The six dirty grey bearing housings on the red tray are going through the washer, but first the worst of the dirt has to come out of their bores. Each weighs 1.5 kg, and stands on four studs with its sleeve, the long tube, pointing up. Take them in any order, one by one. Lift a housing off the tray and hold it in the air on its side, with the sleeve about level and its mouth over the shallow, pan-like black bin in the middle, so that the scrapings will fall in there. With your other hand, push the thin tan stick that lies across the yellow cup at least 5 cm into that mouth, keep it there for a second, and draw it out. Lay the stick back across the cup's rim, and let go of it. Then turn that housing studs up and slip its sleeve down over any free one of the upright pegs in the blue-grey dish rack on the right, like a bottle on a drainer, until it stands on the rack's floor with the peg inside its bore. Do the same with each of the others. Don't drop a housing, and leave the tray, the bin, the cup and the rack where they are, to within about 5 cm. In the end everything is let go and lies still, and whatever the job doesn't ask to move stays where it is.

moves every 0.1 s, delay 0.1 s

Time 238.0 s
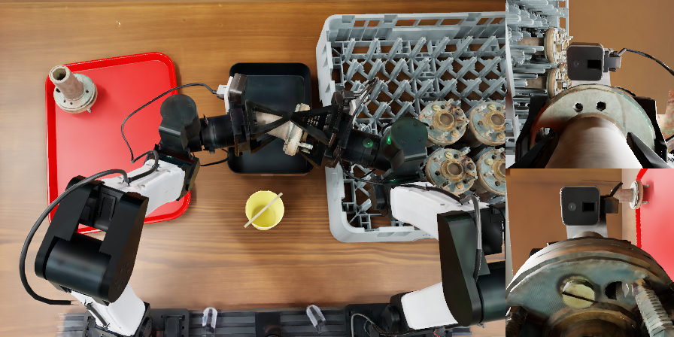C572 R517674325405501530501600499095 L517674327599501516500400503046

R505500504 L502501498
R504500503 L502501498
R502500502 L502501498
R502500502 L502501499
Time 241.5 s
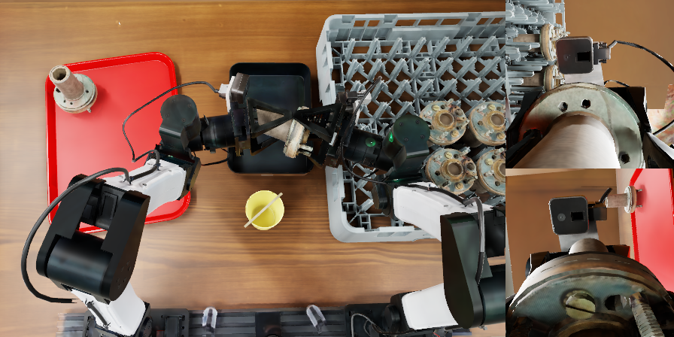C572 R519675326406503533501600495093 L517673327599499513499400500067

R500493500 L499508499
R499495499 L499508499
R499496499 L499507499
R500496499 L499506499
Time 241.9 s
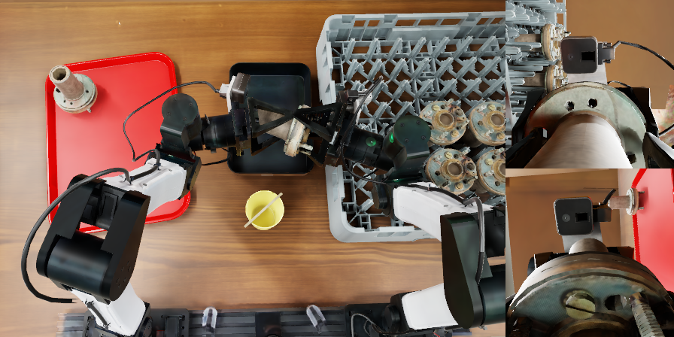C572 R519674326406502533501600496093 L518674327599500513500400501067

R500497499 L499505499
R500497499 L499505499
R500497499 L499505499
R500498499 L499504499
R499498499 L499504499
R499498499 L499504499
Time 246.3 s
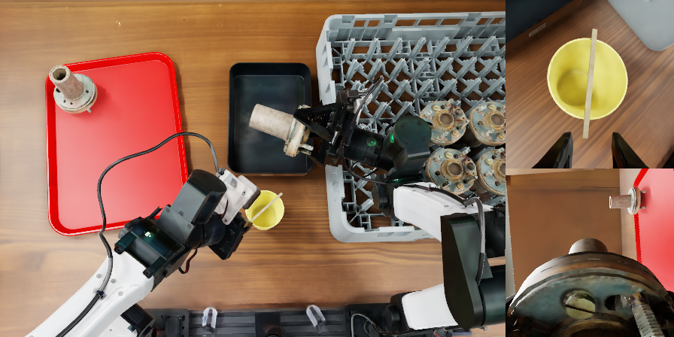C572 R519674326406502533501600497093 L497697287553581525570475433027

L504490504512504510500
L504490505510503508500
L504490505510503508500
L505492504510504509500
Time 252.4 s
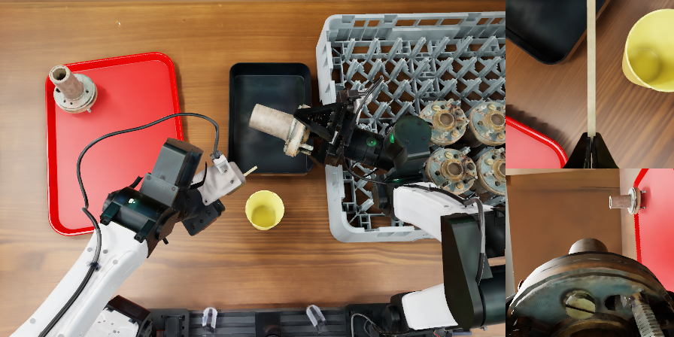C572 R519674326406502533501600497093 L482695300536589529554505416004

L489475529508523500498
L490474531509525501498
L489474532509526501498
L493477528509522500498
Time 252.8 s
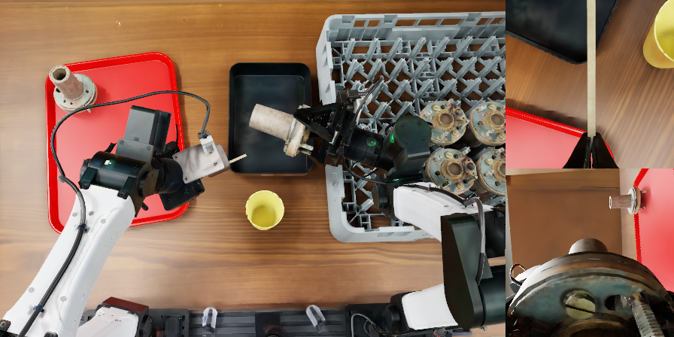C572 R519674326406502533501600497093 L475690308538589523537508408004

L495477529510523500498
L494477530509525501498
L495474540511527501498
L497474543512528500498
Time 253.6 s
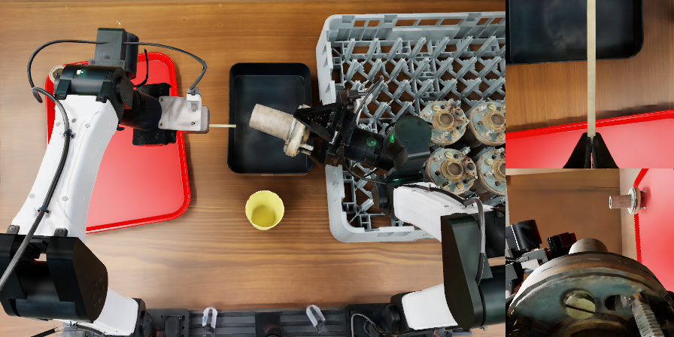C572 R519674326406502533501600497093 L469682330543589517493521403004

L514485518507516498498
L515486518506515498498
L515488516506513498498
L514489512505511498498
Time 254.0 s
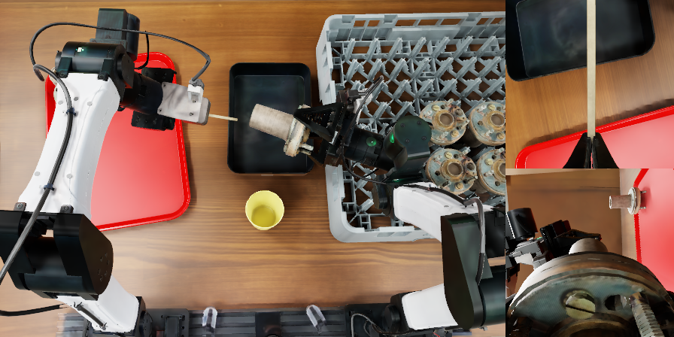C572 R519674326406502533501600497093 L470680336545588515480526405004

L514489510504509497498
L515489509504509497498
L516490509503509497498
L516490509503509498498
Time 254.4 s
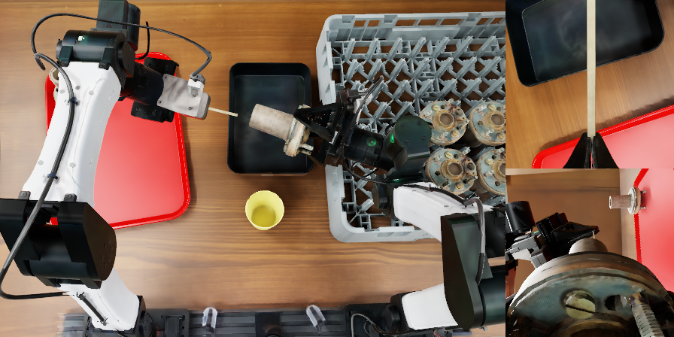C572 R519674326406502533501600497093 L471679339545588515474529408004

L516491508503508498498
L514492505503506497498
L512493502502505497498
L512493501501504497498
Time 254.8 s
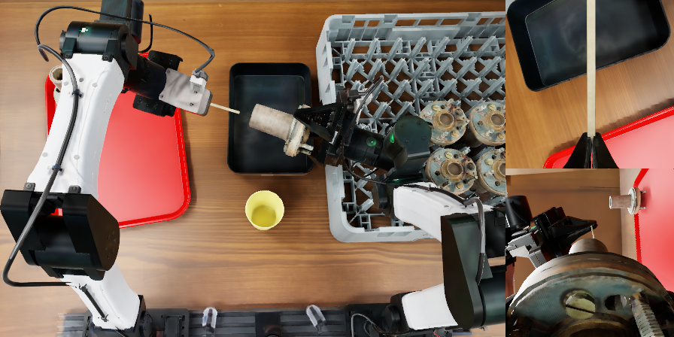C572 R519674326406502533501600497093 L472678341546588514469531410004

L512493501501503497498
L512493501501503497498
L510494500500502497498
L506496500
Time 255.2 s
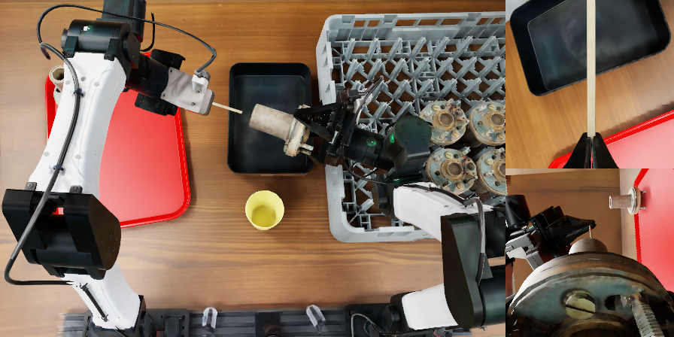C572 R519674326406502533501600497093 L474677341547587514468532411004

L503498501
hold
hold
hold
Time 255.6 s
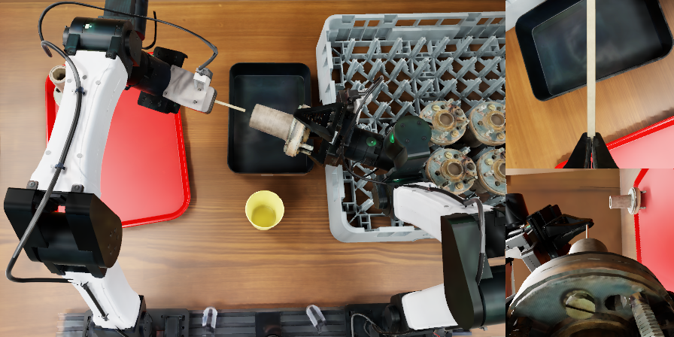C572 R519674326406502533501600497093 L475676341549586514467533411004

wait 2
L507501497
L514502494500501501498
L524503489
L527503487
L519502488499497501498
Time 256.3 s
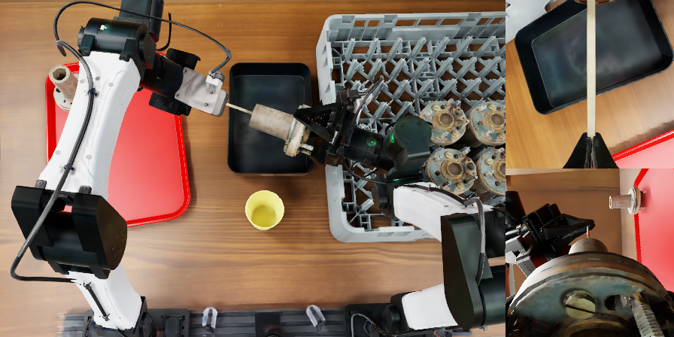C572 R519674326406502533501600497093 L482677340550586511464532412004

L513497488501496502498
L510493490502495502498
L510492489502496502498
L508493491502496501498
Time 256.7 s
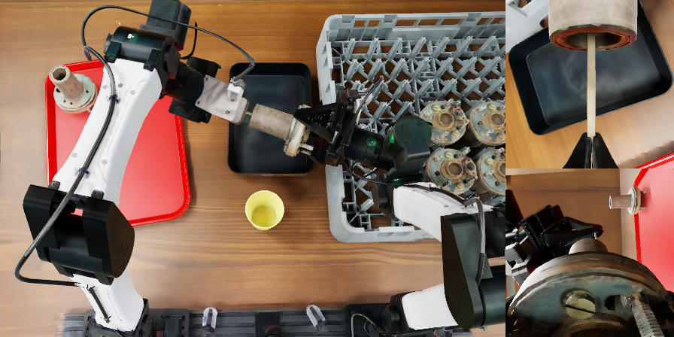C572 R519674326406502533501600497093 L489679337550586510464531412004

L504495492502496501498
L502495493502496502498
L502494493502496502498
L503494494502497502498
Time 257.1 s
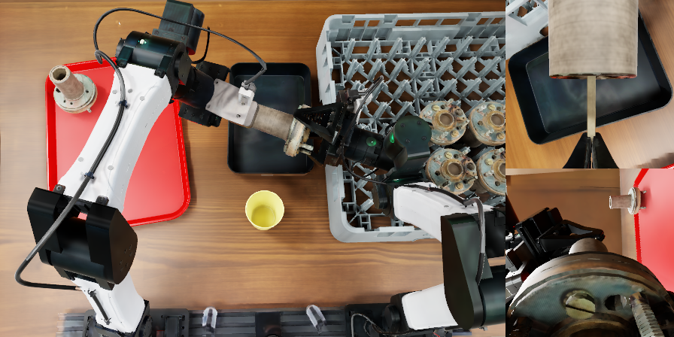C572 R519674326406502533501600497093 L493679336550586510465530412004

L502494494502497501498
L501494494503497501498
L498494495503497501498
L496493495503497502498
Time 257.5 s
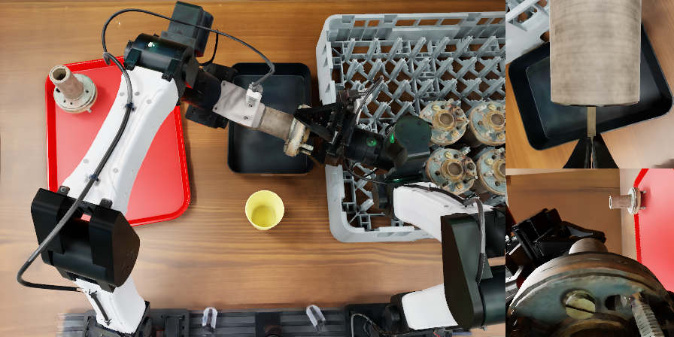C572 R519674326406502533501600497093 L495679335550586510465530411004

L495494497503497502498
L495494497503497502498
L495494497503498501498
L494493497503498501498
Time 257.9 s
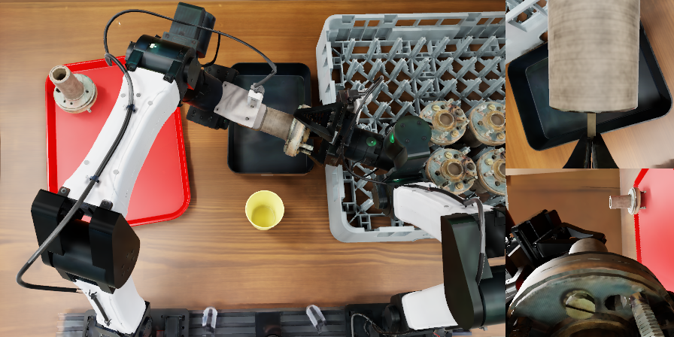C572 R519674326406502533501600497093 L496679335549587510465530411004

L495494497
L496497499
L498500500
L499502500
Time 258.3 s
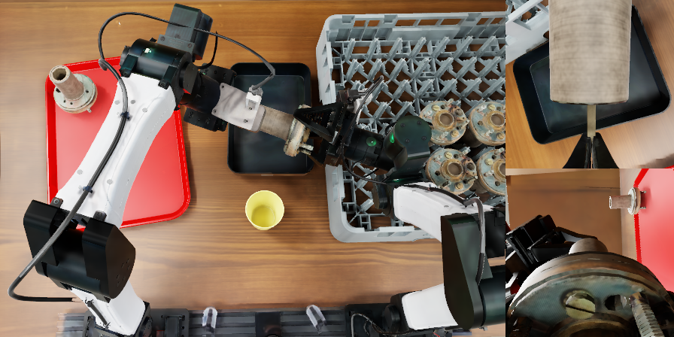C572 R519674326406502533501600497093 L495677334548587513466532412004

hold
hold
hold
hold
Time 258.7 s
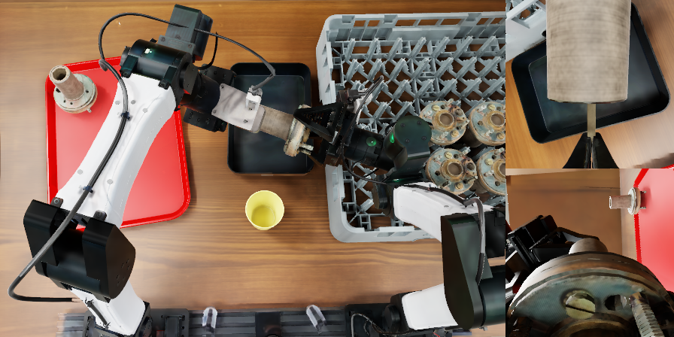C572 R519674326406502533501600497093 L494677334548587513466532412004

L491500504
L483500507
L472499511
L462499514
L466498516
L467499516501502498498
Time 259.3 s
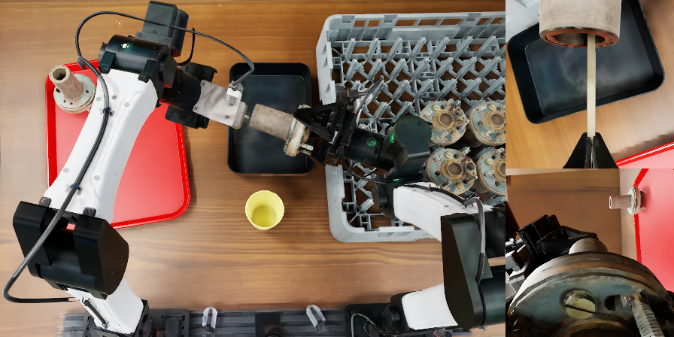C572 R519674326406502533501600497093 L485677336546587514469531410004

L466504513499501498498
L475505510
L483507499497495497498
L489509486495489496498
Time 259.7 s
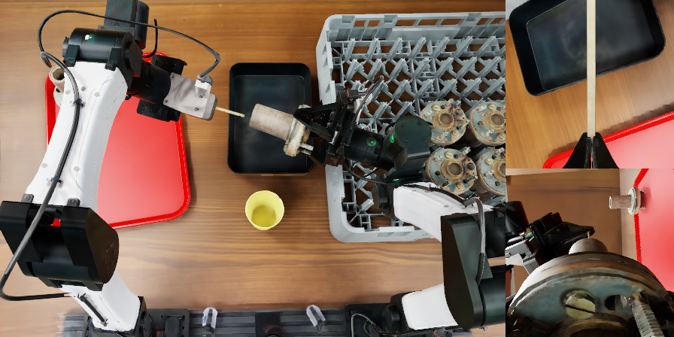C572 R519674326406502533501600497093 L474677338546588516471531410004

L489512473492483496498
L487506468492478496498
L493504466493476496498
L497508464491474497498
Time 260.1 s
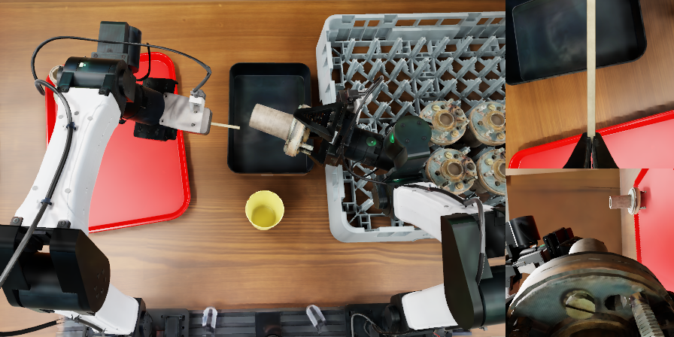C572 R519674326406502533501600497093 L471681330546587517485526405004

L503513463490474496498
L509515463490474496498
L517516463490475495498
L521516464490475495498
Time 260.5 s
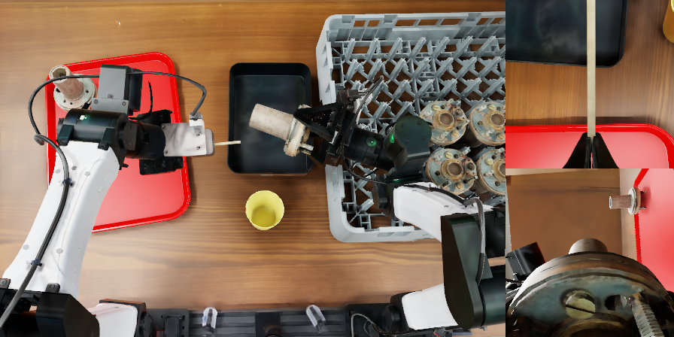C572 R519674326406502533501600497093 L472684317544587523510521403004

L515512475491480496498
L515513477491480497498
L518514477492480497498
L519515474492481497498
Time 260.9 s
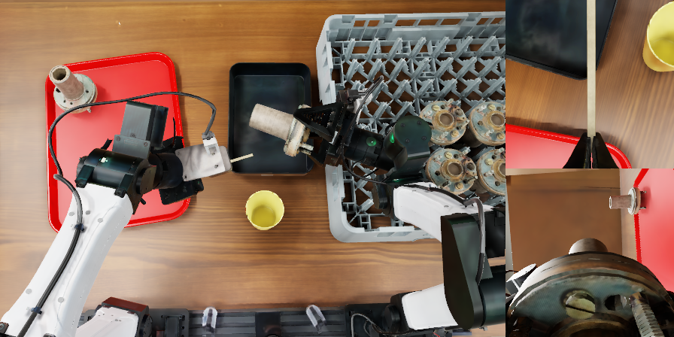C572 R519674326406502533501600497093 L479688308543586526529515405004

L519514474493480497498
L520515474493479497498
L520516474492479497498
L516515477493479498498
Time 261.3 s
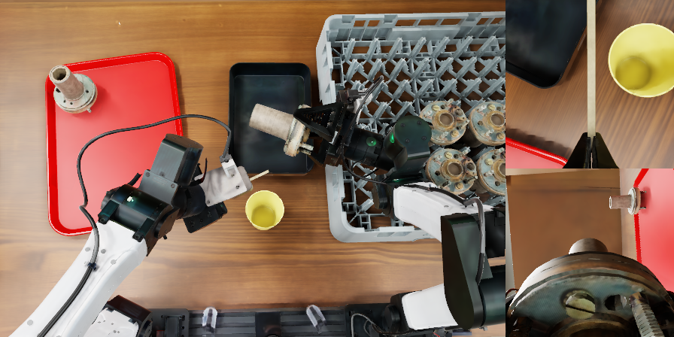C572 R519674326406502533501600497093 L488692298543586528542509410004

L513513482494481499498
L510511486495483499498
L507509491496485500498
L505508493497487500498
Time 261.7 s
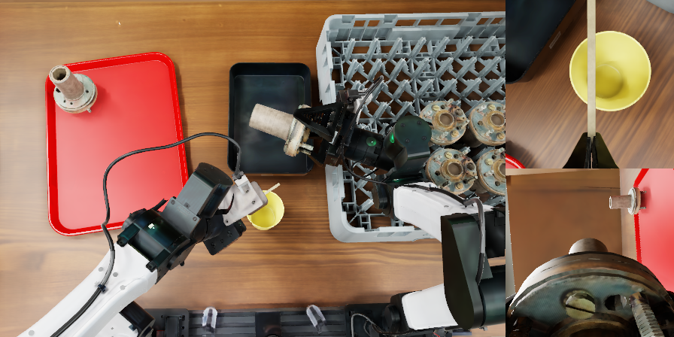C572 R519674326406502533501600497093 L494696290541586529554502416004

L503506496498490500498
L502505497499492501498
L502505497499493501498
L503505496499494501498
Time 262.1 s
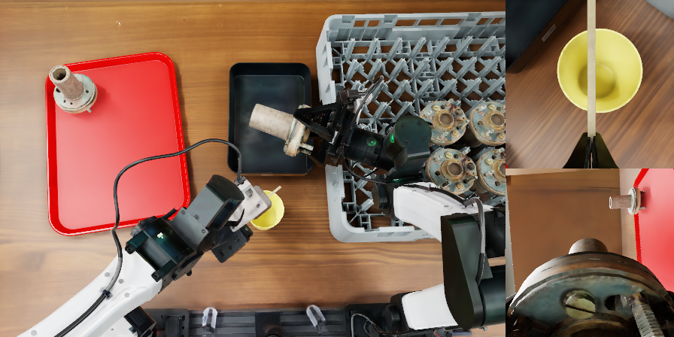C572 R519674326406502533501600497093 L496697288540587530561500421004

L503505496499494501498
L503505496500495501498
L502504499500496501498
L499503501500497502498
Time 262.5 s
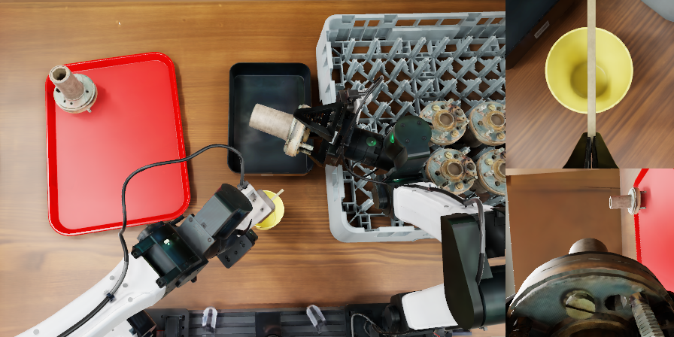C572 R519674326406502533501600497093 L497698286539587531564498424004

L499502502
L499502502
L499502501
L499502501
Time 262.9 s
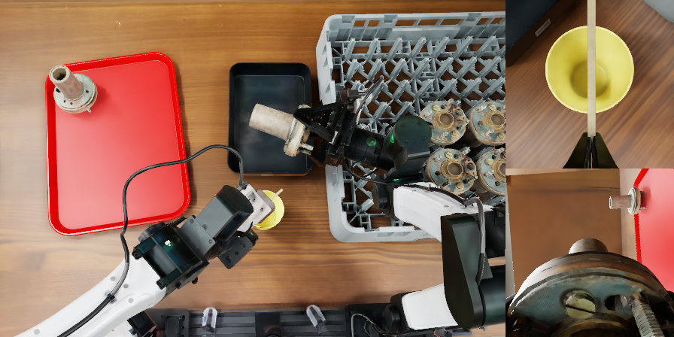C572 R519674326406502533501600497093 L497698286539587531566498425004

L500502501
L500502501
hold
hold
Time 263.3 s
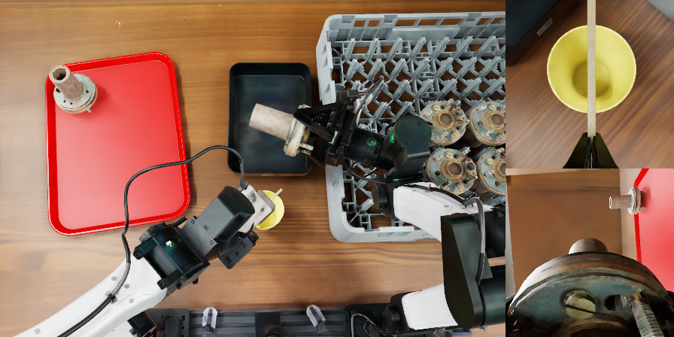C572 R519674326406502533501600497093 L497699286537587532566499425004

hold
hold
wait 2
L501504501499500501498
L501509501498500502498
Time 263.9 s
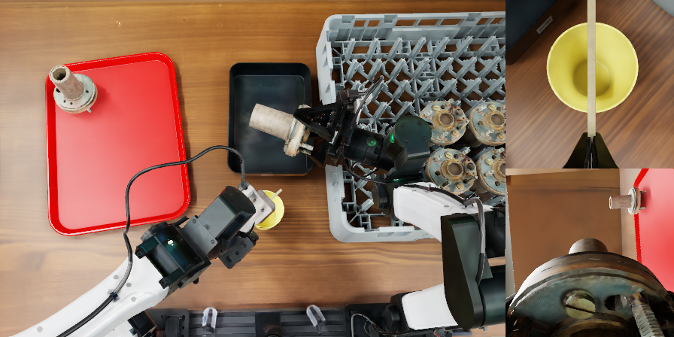C572 R519674326406502533501600497093 L497699286536588532566500425004

L502510501498500502498
L502509501498500502498
L501508501498500502498
L501508501498500502498
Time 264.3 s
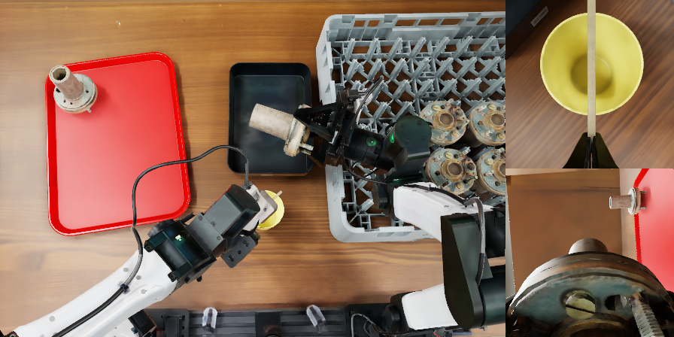C572 R519674326406502533501600497093 L497703286534590529566499425004

L502507502498500502498
L502507502498500502498
L502504503
L503499503
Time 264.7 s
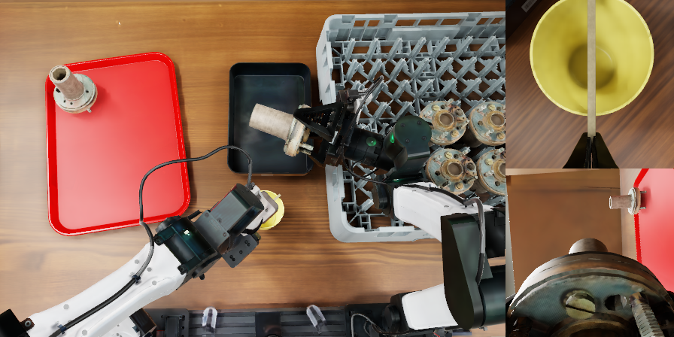C572 R519674326406502533501600497093 L497706285530592526566499425004

L503497503
L503497503
L503497503
L503497503
L502497503
L502497502
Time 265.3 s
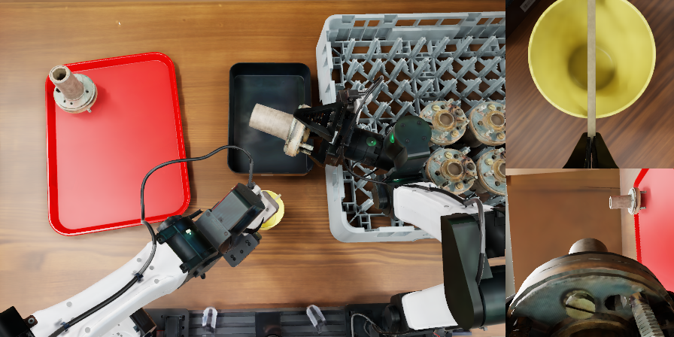C572 R519674326406502533501600497093 L497707286530592526566499425004

L502497502
L502497502
L501498502
hold
hold
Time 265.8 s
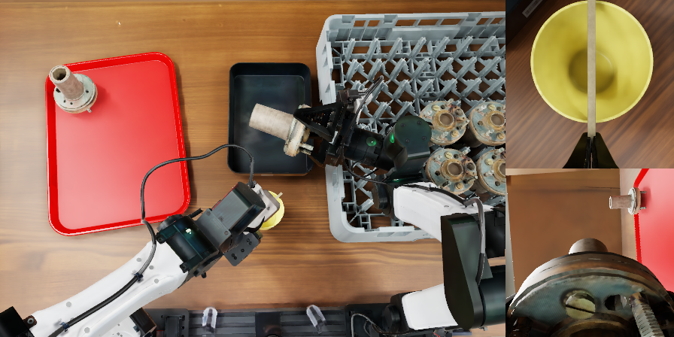C572 R519674326406502533501600497093 L497706286531591526566499425004

hold
L500500500500500500520
L500500500500500500520
L500500500500500500513
hold
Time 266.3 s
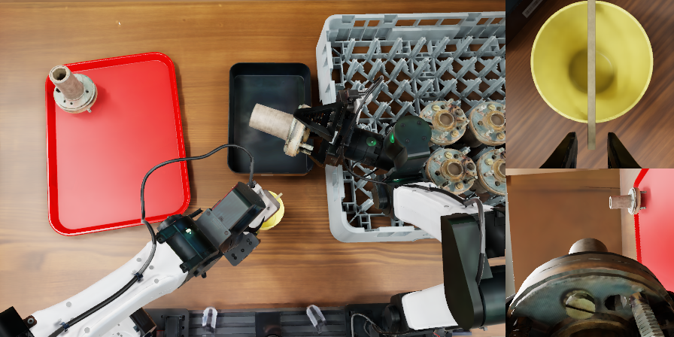C572 R519674326406502533501600497093 L497706286531591526566499425022

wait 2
L497492497
L494484494
R503500501502501496490 L484476500500497500540
R506500502503502492490 L476469509502493498540
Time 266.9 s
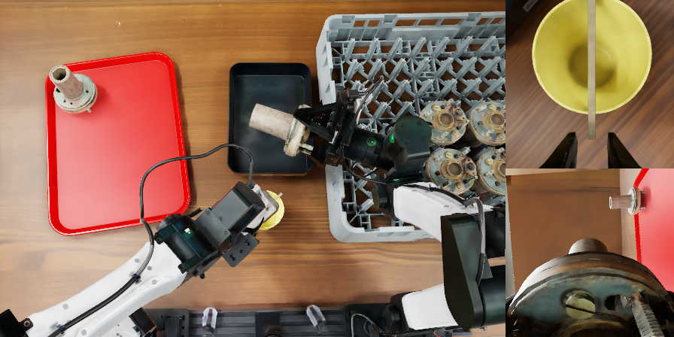C572 R519674326406502533501600496093 L496704285529592525566499425032

R506497501506501491490 L477473513502493498533
R509490503513501489490 L475479518502492498515
R510487505516501487490 L472484522501491499508
R511487504517500485490 L469485524501490499500
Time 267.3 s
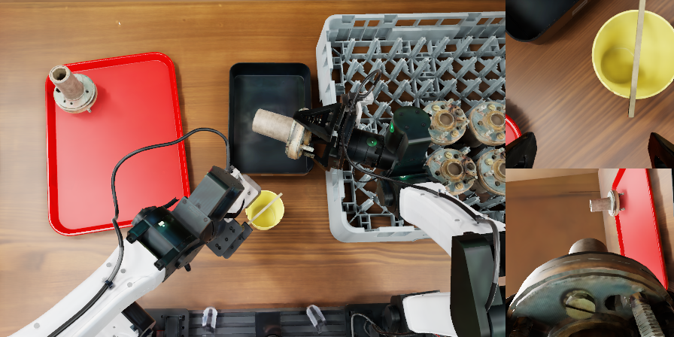C572 R521677326408515535512599490093 L488697291527592530574500433075

R507487502516498489490 L480488515501494499500
R505486500516495490490 L480489515501495499500
R504485498514493489490 L476489517500493499500
R505485497513492488490 L470487523500490499500
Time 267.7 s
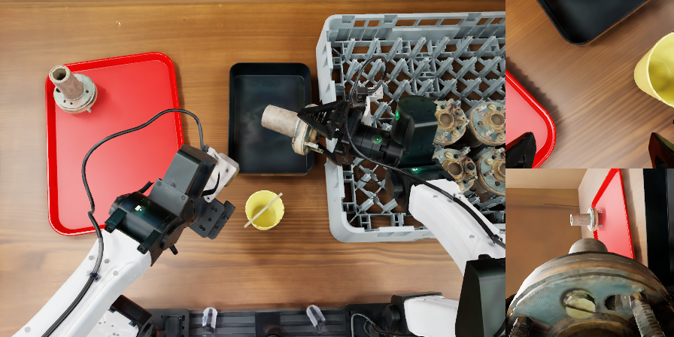C572 R525679328413528541528596494093 L480693299524591535582501442076

R501481496514492492490 L480492515499494500500
R501479497515491493490 L480495514499495500500
R501478496512490492490 L476495517499493500500
R501479495511488491490 L469493522499490499500
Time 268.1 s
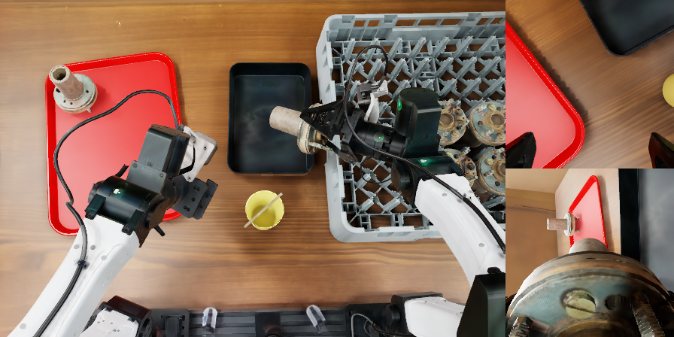C572 R528680329419540542544590498093 L472689306520590539588502452076

R498479496511489495490 L479495514499494499500
R499478497512488496490 L479496514499494499500
R499479496509488495490 L476496517499493499500
R500480495508487493490 L469495522499490499500
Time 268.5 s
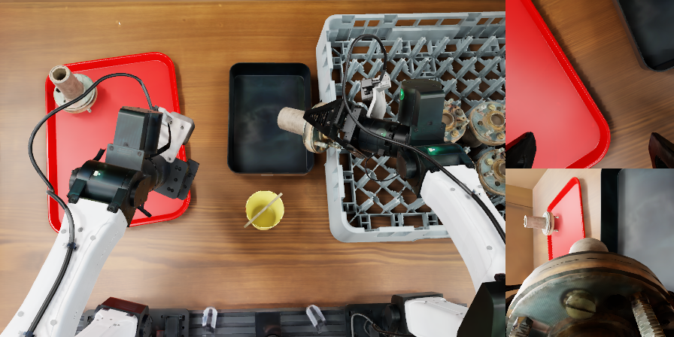C572 R531680329425551542557582502093 L463687314515590542592502462076

R496480496508488497490 L478497514499494499500
R497481498508488497490 L478499514499494499500
R498483498506488496490 L475499518499493499500
R499486497504487495490 L469498524499490499500
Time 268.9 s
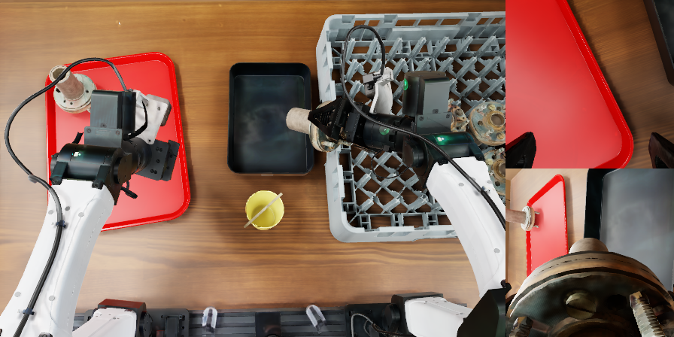C572 R534678329432561541569572507093 L454686320511590543596502472076

R496487499504488499490 L479499516500493499500
R496490501503488498490 L478499516500493498500
R498495500501488496490 L473499519501492498500
R500499500500488494490 L466500525501489499500
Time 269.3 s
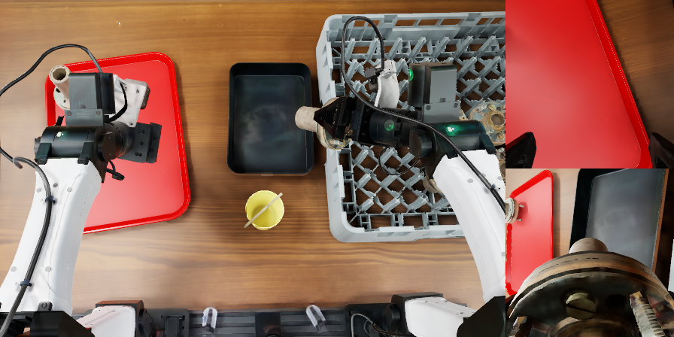C572 R537676329438568540577562514093 L446685327507590544598502482076

R497500501500489498490 L477501516500493499500
R498500502499489498490 L477501516500493499500
R499500502498489497490 L473500520501490499500
R501501502498489495490 L466501525501488498500
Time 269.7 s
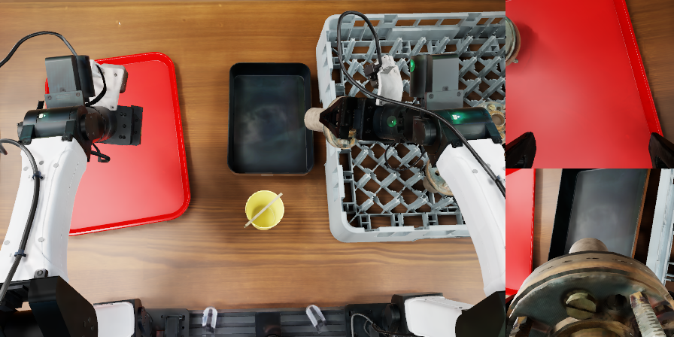C572 R541676330446575538584551519093 L437685334503589545600502490076

R498501502498490498490 L475503516500491498500
R499502502498490497490 L474502516500490499500
R501504502496489496490 L471501519500489499500
R504506502496488494490 L464501524500486499500
